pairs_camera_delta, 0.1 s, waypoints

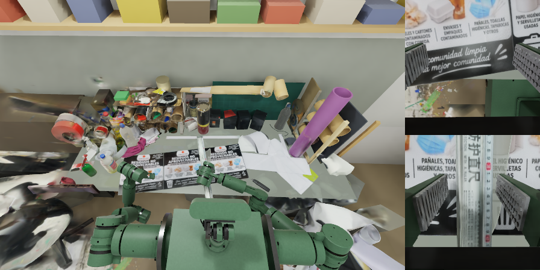R 19 268 1252, -4 33 94, 99 -11 8, 54. L -366 281 1157, 3 37 93, 100 -1 -3, 85. Camera 1190, -1 -62 -79

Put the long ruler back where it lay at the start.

R: position x=+0 y=-12 z=-15 rotation rx=+0.0 ry=-0.4 rz=-0.5 grip=+3
